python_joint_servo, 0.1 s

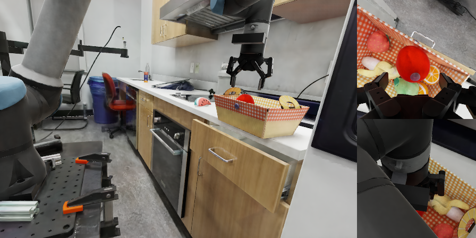R joints -190 -66 75 -99 -90 139, 673 19 143, 0 0 -100, -52 85 0, 85. Camera 217 -464 175, 38 89 -26, 92 -38 7
arm.servo_j([-3.315, -1.156, 1.317, -1.732, -1.569, 2.420])
arm.gripper.move(0.085)

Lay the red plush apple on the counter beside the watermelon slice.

arm.servo_j([-3.319, -1.158, 1.330, -1.743, -1.569, 2.407])
